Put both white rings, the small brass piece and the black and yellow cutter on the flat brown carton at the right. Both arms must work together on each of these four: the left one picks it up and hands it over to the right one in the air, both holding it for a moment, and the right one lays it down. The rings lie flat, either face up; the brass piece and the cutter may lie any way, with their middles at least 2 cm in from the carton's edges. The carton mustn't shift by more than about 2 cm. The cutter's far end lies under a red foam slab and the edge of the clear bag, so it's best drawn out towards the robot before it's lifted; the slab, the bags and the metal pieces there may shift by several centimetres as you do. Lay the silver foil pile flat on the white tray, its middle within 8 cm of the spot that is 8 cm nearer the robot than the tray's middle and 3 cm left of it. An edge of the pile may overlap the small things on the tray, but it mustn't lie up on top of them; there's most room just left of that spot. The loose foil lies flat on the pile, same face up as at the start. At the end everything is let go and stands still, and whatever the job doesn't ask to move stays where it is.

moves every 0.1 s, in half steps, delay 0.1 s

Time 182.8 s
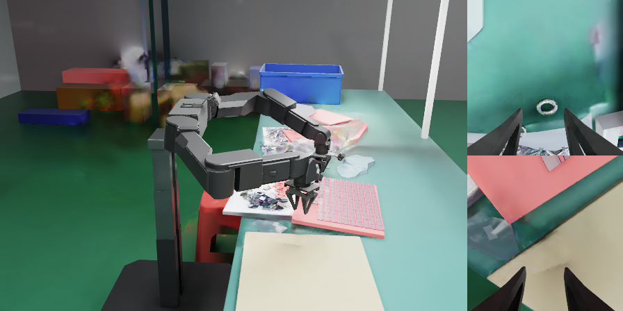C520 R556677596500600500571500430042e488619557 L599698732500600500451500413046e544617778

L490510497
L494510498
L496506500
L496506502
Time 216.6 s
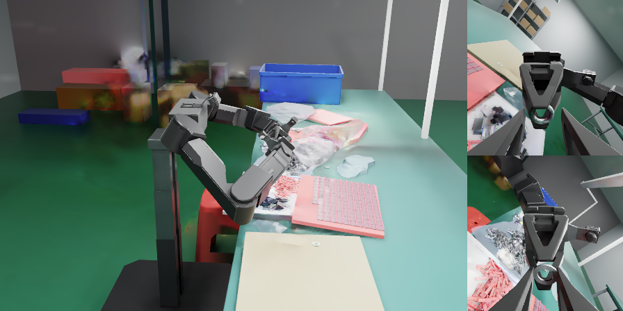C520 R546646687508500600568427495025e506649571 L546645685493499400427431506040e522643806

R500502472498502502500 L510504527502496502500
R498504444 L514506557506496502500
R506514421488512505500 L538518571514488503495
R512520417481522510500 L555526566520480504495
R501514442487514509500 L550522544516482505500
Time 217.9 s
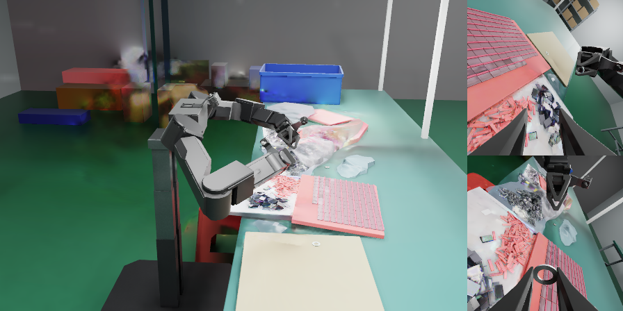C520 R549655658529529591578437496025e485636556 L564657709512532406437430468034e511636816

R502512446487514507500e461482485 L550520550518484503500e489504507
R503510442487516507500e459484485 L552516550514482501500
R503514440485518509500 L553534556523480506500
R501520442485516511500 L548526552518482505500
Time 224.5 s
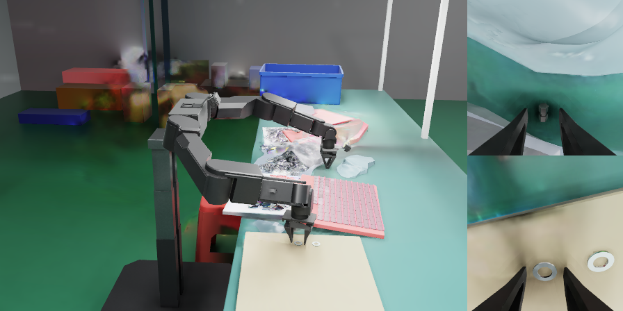C520 R553698580500600500594499467041e488623557 L613701760501600500495500400034e543623781

R498470502 L500500500500500500481
R498442504502498498500 L500500500500500500481
R503428516507494483495 L500500500500500500490
R504430524512492473495
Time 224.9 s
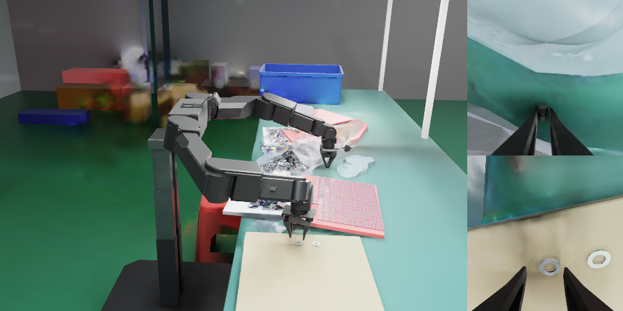C520 R553693583500600502595500468040e487622556 L613701760501600500495500400014e543623781

R497446532514488471500 L500500500500500500495
R497452538516486471500 L500500500500500500494
R495456541514486471500
R493462539514488471500 Le503488492
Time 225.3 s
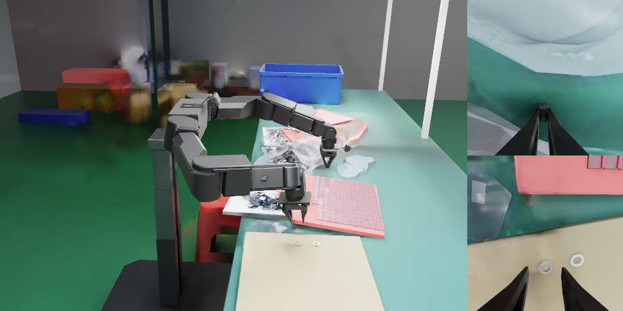C520 R554681592522596516595482476036e478620553 L613701760501600500495500400009e543623781

R489466541514486473500 Le503486492
R487466541514486475500
R489466543514486475500 L500472500
R489468545514486475500 L498444498498500498500
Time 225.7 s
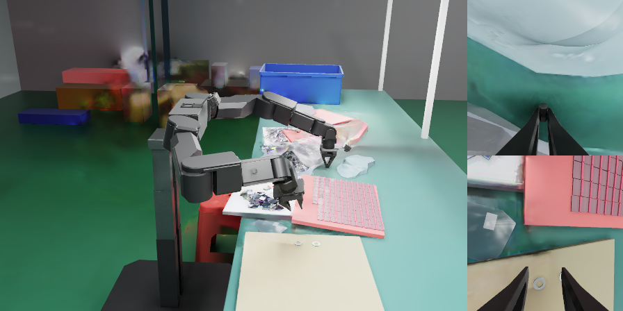C520 R553675600536589528593469482036e472620552 L612701760500600500496500400009e543621781

R488470549516484477500 L489432487487506489500
R488472553516484479500 L482422481478508480500
R488478555517484481500 L466440477474508480500
R489480559518482480500 L459456465474512480500
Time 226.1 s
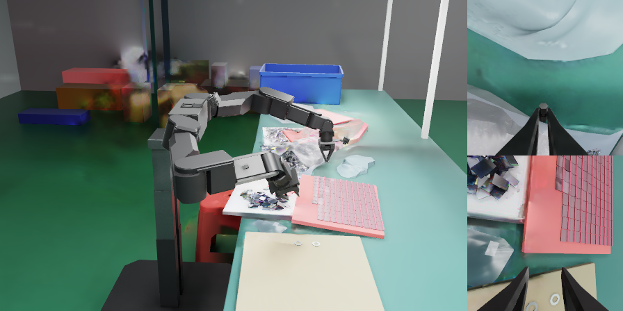C520 R552669611546577544589456486036e467620551 L610692758508599492492493401009e538617788

R487484563519480482500 L457460459472514480500
R487484563519480484500 L457458461472512480500
R489486567519478486500 L457460467472510480500
R490488571519476486500 L457460465472512480500
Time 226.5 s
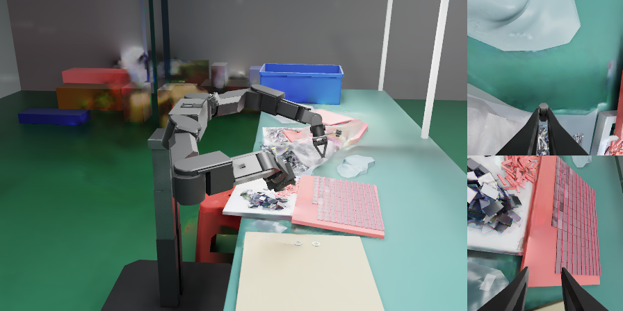C520 R550665624547563561584447490036e468621551 L605684751522594475483478404009e529616801

R492488581521476486500 L453464464472512482500
R491488585521476486500e537538507 L447472464473512484500
R491488583521474484500e537542509 L445472462473514486500
R491486583523474484500 L443470460473514486500
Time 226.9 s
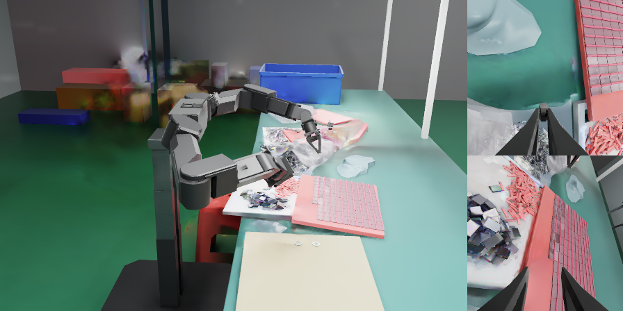C520 R548662638542548577579439494036e472626552 L598677745533584456471465411009e521617809

R492484579521476486500 L442470456473514486500
R492484579521476486500 L436472453471514490500
R494482577521476486500 L432476451473516492500e464524527
R496480575521478486500 L432478453475516494500e466524523
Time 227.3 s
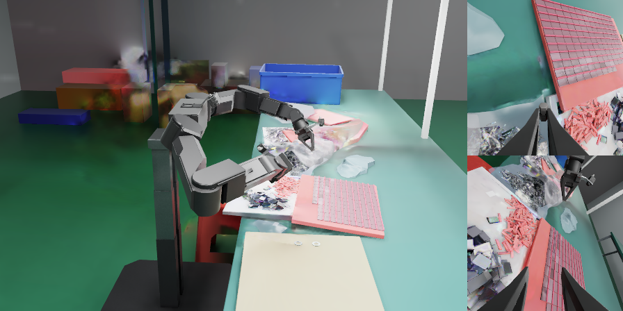C520 R547658655531529590573432497036e481633555 L587670735536569437457452423009e513620815

R500486550513486491500 L451486468482512497500
R500484546513486491500 L451484468484512497500
R504476550515484489500 L447478460480512496500
R506482548513486491500 L445486464482512499500
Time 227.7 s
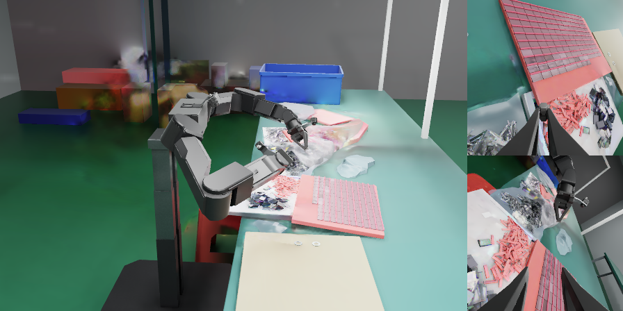C520 R546654664524519595569427497036e487638558 L580667729533560428449447432009e510623818

R510480547513486489500e542538529 L445486462482514499500
R514474547517486489500 L445480460478514498500
R513478543515488493500 L449484468482512499500e485520509
R511484537511490493500 L445488466482514499500e487522507
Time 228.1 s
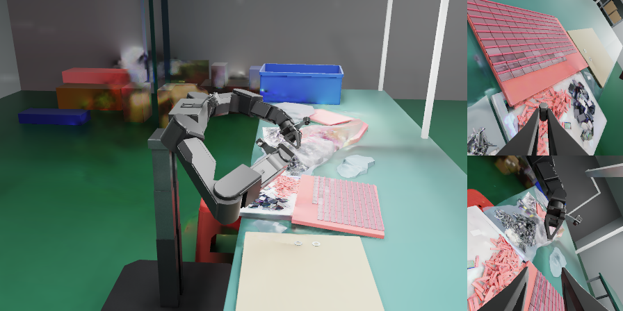C520 R546649675512506599564423497036e496644563 L569664720527549417440441446009e508626819

R512484527509492491500 L443482460478514496500
R512486525508494493500 L449484468484512497500
R509492515 L447482466484514497500
R510496503 L447478460480514496500
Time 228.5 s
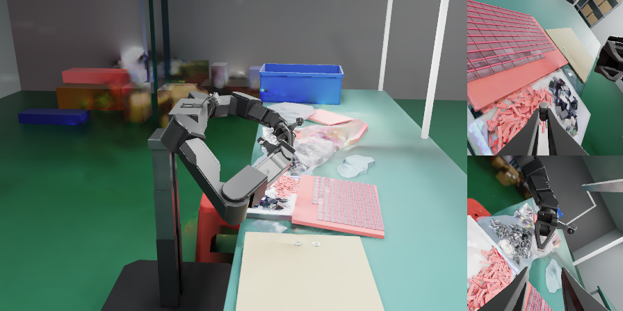C520 R546647679508501600562421496036e500647566 L561661714521539410434437458009e507629819

R510498499 L453486466484512499500
R510498499 L454482457484516499500
R510498499 L457472443478518496500
R510498499 L466480455484514497500e519530484
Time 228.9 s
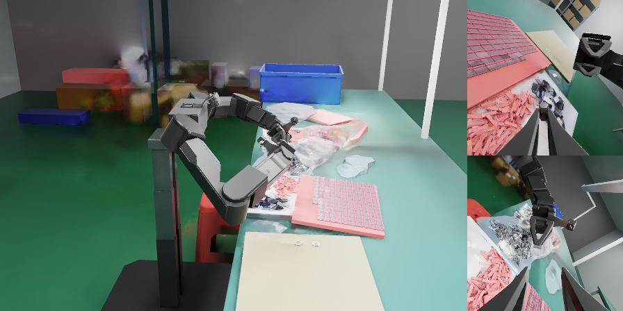C520 R546647679508501600561421496036e500647566 L553656705513525404428436474009e509632818

R506498502 L472480454484514499500e524534480
R502498504 L482470449478514498500
L486472453482514497500
L495480462486510499500
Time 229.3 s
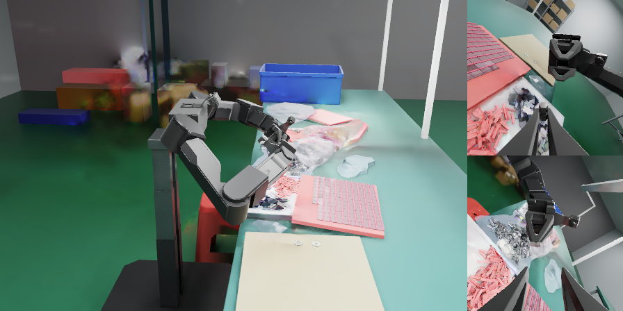C520 R547647679508500600561421495036e501647567 L547652696503515401424436488009e514638814

L506484469488506499500
L510484469488506499500
L506486471490506501500
L509492481492502501500
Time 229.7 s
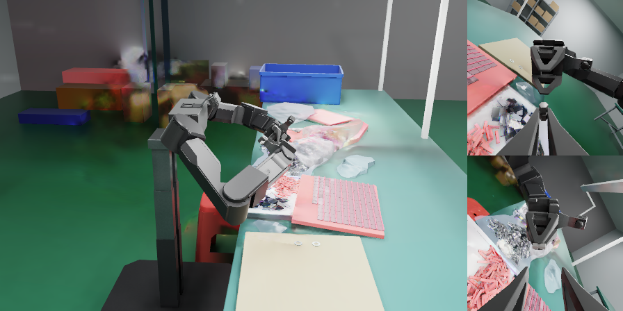C520 R547647679508500600561421495036e501647567 L546648689496506400422438499009e519641809

L509492487494502500500
L507494487494502502500
L509492487494502502500e509514487
L507492487494502502500e509516487
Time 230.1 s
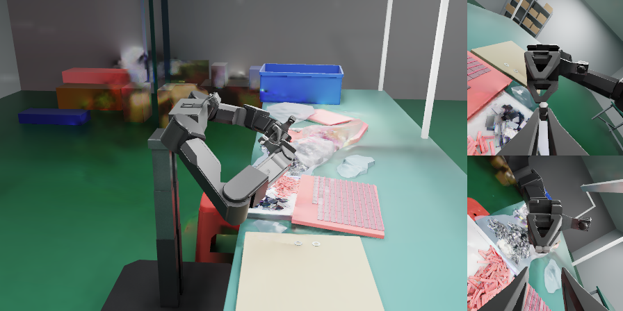C520 R547647679508500600561421495036e501647567 L546647687494503400421439503009e521643806

L507494487494500502500
L507496489496500502500
L506498496
L508498499
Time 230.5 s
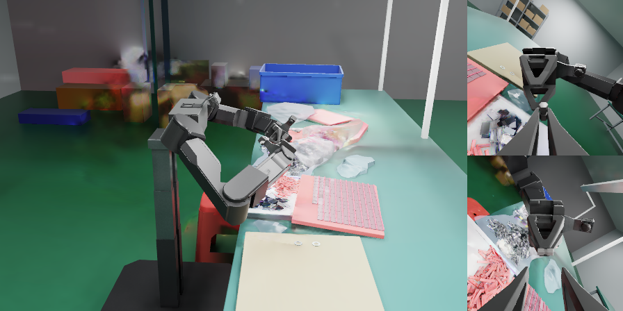C520 R547647679508500600561421495036e501647567 L546645685492500400421439506009e523645804

L508500501
L508500501
L508500501
L508500501
L506500502
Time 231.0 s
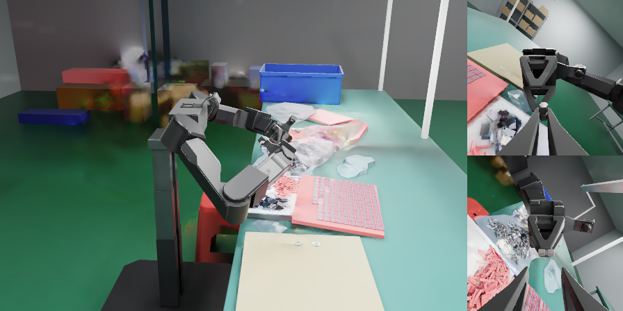C520 R547647679508500600561421495036e501647567 L546645684492500400421439506009e523645804

hold
hold
hold
hold
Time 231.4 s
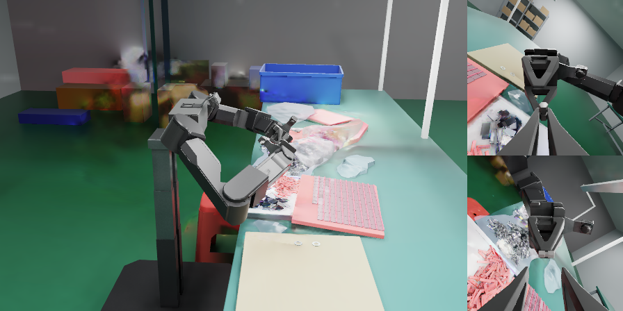C520 R547647679508500600561421495036e501647567 L546646684492500400422438506009e523645804

hold
R499496508
R495492518
R493490519
R489490519
R489494517
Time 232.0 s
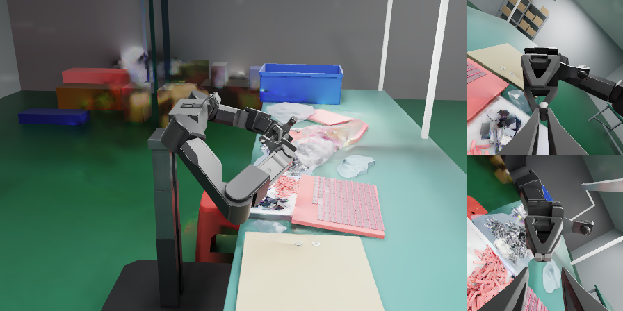C520 R548646681509501600560420495036e502647568 L546646684492500400422438506009e523645804

R487494519
R487496519
R489496519
R489496515
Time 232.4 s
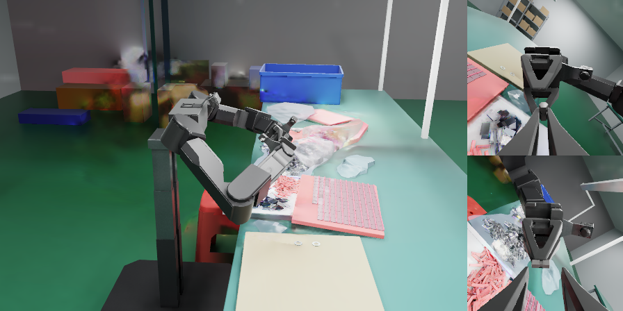C520 R548645683510501600560420495036e504648569 L546646684492500400422438506009e523645804

R489498515
R491500515
R489500513
R489500509
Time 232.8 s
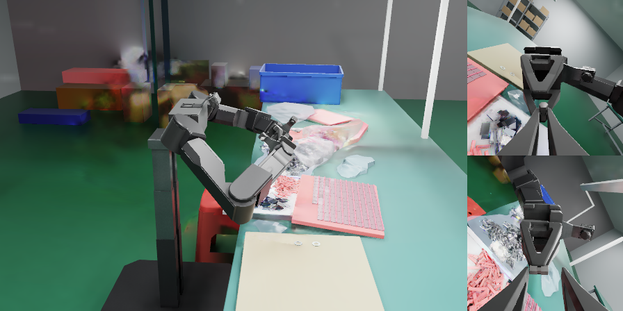C520 R548645685509500600560420495036e505648570 L546646684492500400422438506009e523645804

R490500503
R490500503
R490500503
R490502503
R492502503
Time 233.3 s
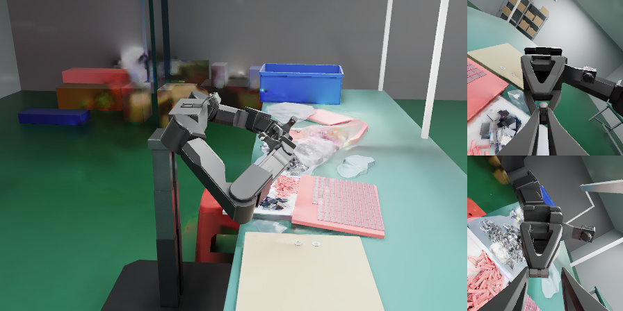C520 R548645686509500600560420495036e506649571 L546646684492500400422438506009e523645804

R496502502
hold
hold
R498500500500500500474
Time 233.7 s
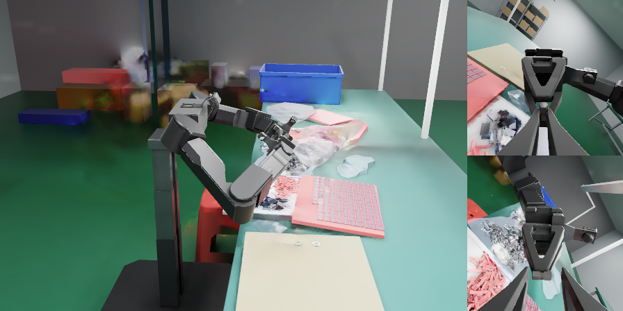C520 R547645686508500600560420495036e506649571 L546646684492500400422438506009e523645804

R498500500500500500474
R500500500500500500486
R502498500500500500492 L496502498
R502498500500500500492 L496502498
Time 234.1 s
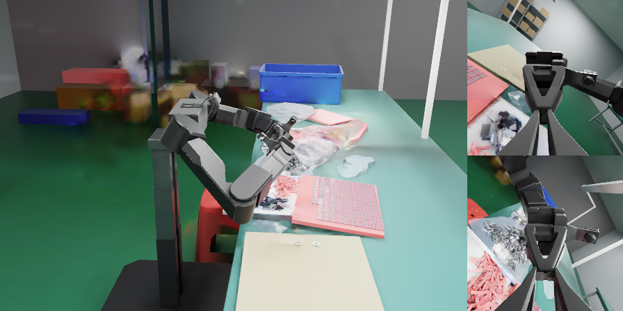C520 R547645686508501600561421496019e506648571 L547645685493499400422438506008e523645804

R502498500500500500492 L496502498
L496502500
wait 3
L500502500500500500518
L500502500500500498518
L500500500500500500512
hold
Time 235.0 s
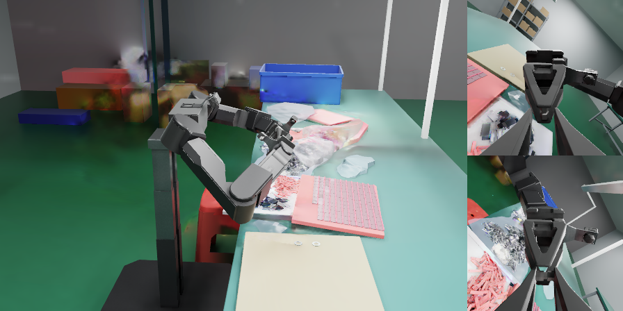C520 R547645686508501600560420496019e506648571 L547645685493499400422438506025e523645804

hold
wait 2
R498504470500502502490 L502502526502500498500
R495506442498504502490 L506506552506502496500
R499518416487516507490 L515516563517498491540
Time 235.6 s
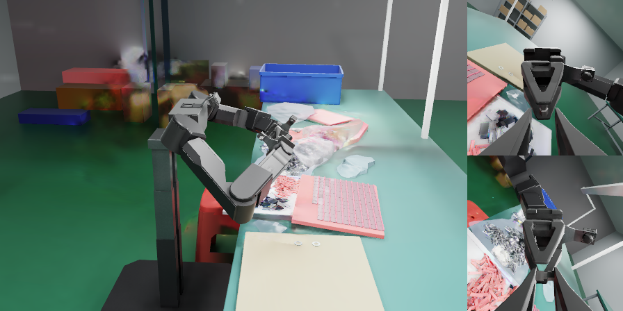C520 R546644683507500600560420495019e503647568 L545646688489501401420440508026e521644806

R499530410479524514490 L522524554525498486540
R490520447487514509490 L516512529515498489540
R488520451487512507490 L518512525517498489540
R489526439481516512490 L515524533525502486530
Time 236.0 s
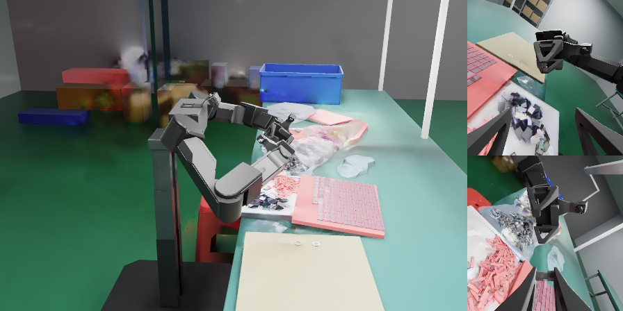C520 R547647672518511598565424496019e492641561 L546650695488515402417445501087e517639811

R491530416475524514490 L519522543529500482514
R493530412475526514490 L524524544529498480500
R488524421477522512490 L517524541529500482500
R490524423477522512490 L517524541529502484500
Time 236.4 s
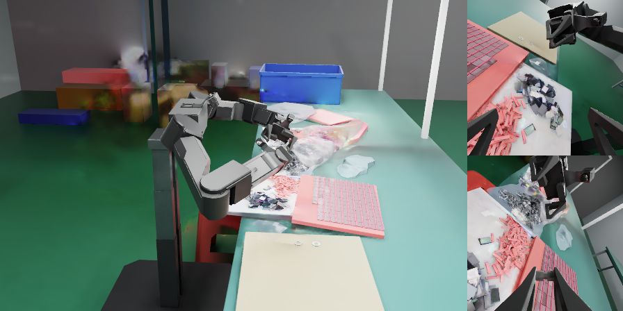C520 R546654657531528591573431497019e482634555 L548656703489536407410456493099e515635813

R492522420477522512490 L519522543527502482500e487488511
R490524421475522514490 L521522542527500482500e487492511
R490524419475524514490 L519520543527500482500
R492522418477522512490e443474488 L517522543529500482500
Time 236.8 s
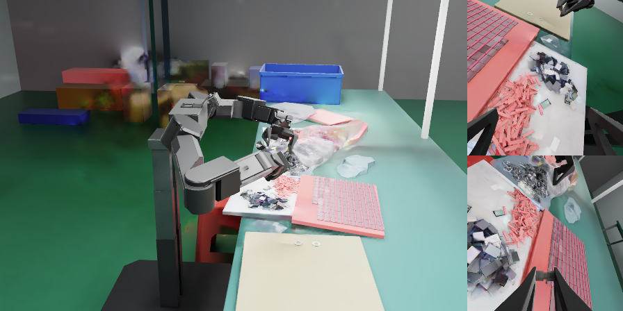C520 R545658645539543581578438496019e473629552 L549661709491553416406468490099e513632815

R490524419477522512490e445478490 L517518541527500482500
R494522418479524514490 L513520539527502482500
R491530414477526516490 L511524539529504484500
R495528412477526514490 L509522537529506484500
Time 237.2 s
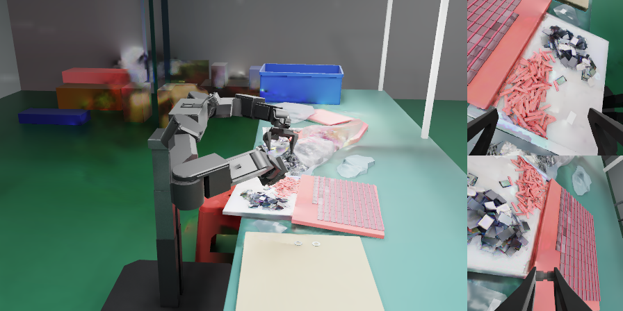C520 R544663629545561565583445494019e464624551 L552667718497572431402484487099e512630816

R493526414477526516490 L509520535529508484500
R493526414477526516490 L507520534529508488500
R496520418477522516490 L508520531529508490500
R494522420477522518490 L508520527527512492500
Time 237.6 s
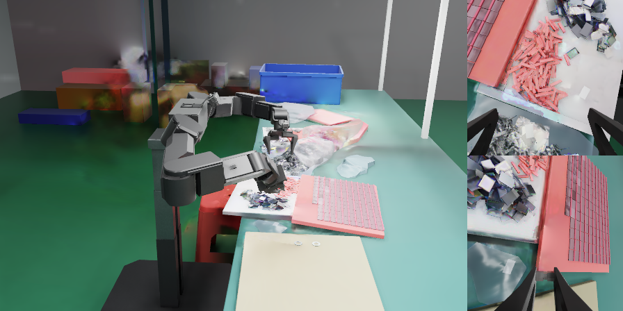C520 R542669615545575548588454490019e460621550 L552673725501585448401495491099e513628816

R498520426479522518490 L508520523528514494500
R494522428480520522490 L514522521530512494500
R495520430480520522490 L516520519530512494500
R499520438482520521490 L512520519528514496500
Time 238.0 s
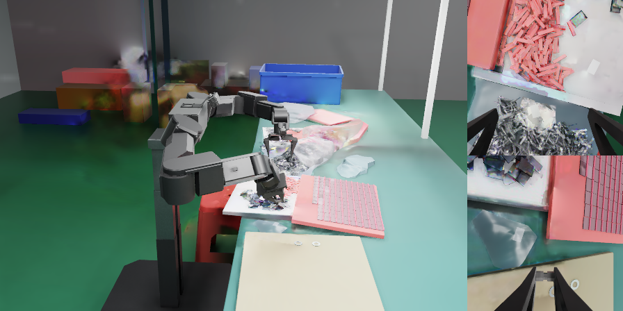C520 R541674603538587530592465484019e460620550 L553678730499594467400499501099e516626813

R498522446484516523490 L513522517528514498500
R500524452486514525490 L514522519530512498500
R501524456486514525490 L513524517530512496500e532464471
R500522454484514525490 L512524519528514496500e532456471
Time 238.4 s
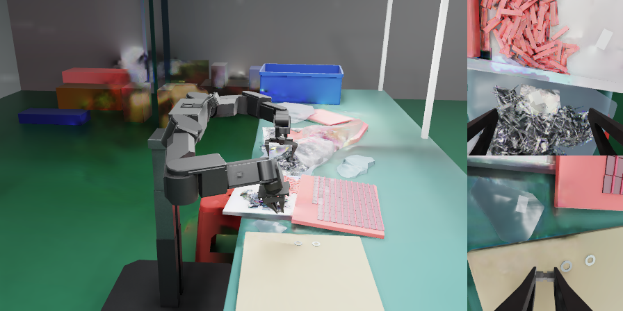C520 R539678594526595518595478478019e463621550 L553682734498599485400499510099e521625810

R500522454484514525490 L511526517524510496500
R503522456486514525490 L511536509514504499500
R499528458486514525490 L504538504506502502500
R499532458486514523490 L502540504e513488485
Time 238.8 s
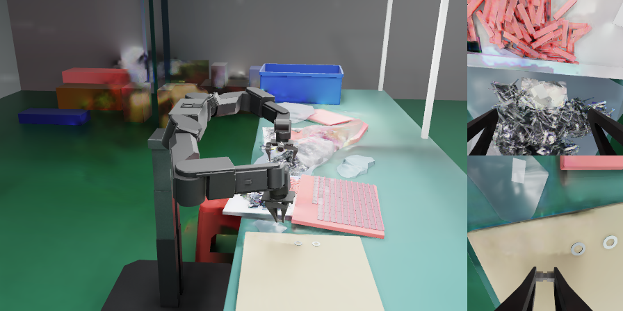C520 R538683585506600504595495470019e469622551 L555688737500600498401500517100e525620805

R500540474493508515490 L502532502e513480487
R503538486496504504490 L506516506
R497530490 L512504499
R492532497e506492502 L508508499
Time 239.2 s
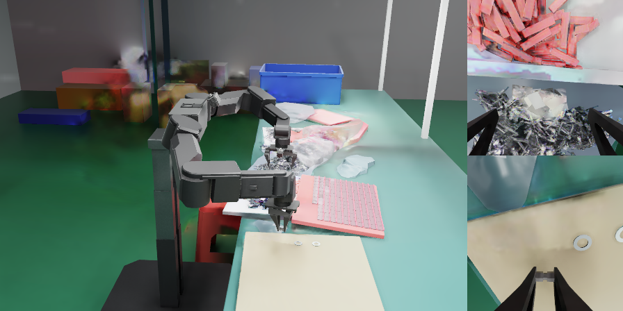C520 R539688582502600501594499467019e472623552 L554693737498600499401498517100e527619804

R494530496e508490501 L506512500e509488489
R497518492 L506510500e509484489
R502514494 L508502503
R500516494 L512494499
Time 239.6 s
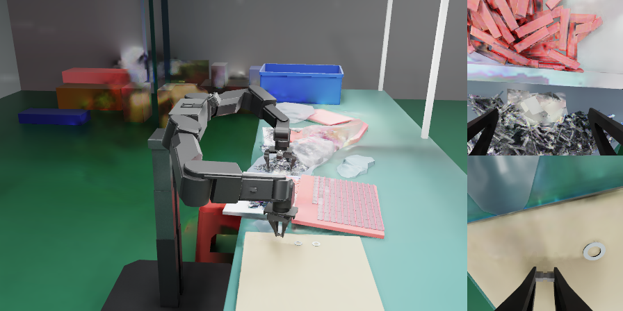C520 R539693582501600501594500467019e473623552 L553695737497600499401498517100e527618803

R498518496 L510498499
R496522496 L510498499
R494524496 L508496499e506484494
R492520497 L504496500e504484494
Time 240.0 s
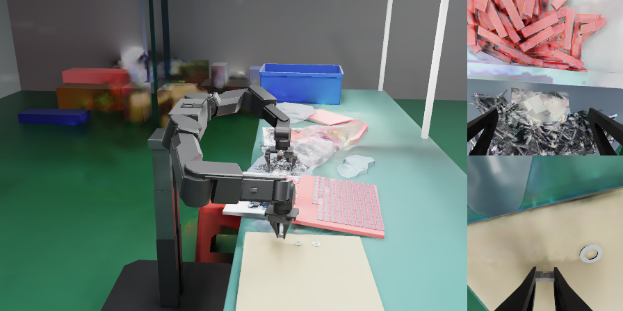C520 R539694582501600501594499467019e474623552 L554695737498600498401498517100e528618803

R494514494 L504498502
R494510494 L498504500
R494510496
R494510496
R494510496
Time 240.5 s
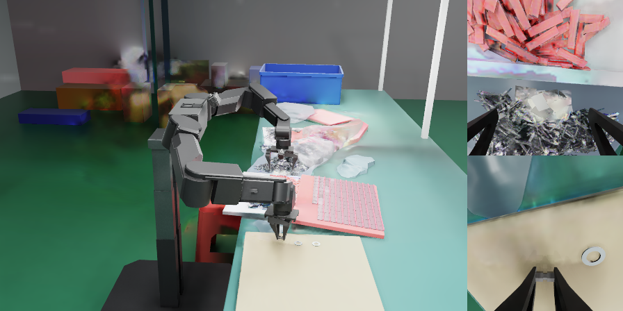C520 R539695582501600500594499467019e474623552 L555694737499600499401499516100e528616802

R494508496
R498504498
hold
hold
